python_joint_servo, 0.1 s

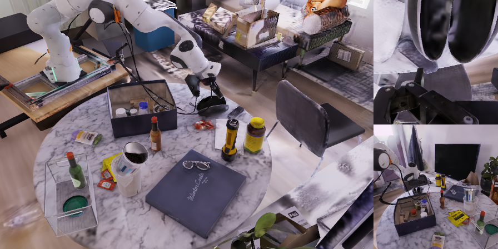R joints 22 59 8 -75 30 160 -59, 731 411 96, 29 44 -85, -83 55 0, 88. Camera 1427 -648 972, -50 57 -65, 75 66 0
arm.servo_j([0.392, 1.033, 0.137, -1.312, 0.528, 2.801, -1.030])
arm.gripper.move(0.088)

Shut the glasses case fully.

arm.servo_j([0.448, 1.234, 0.080, -1.026, 0.480, 2.722, -0.940])
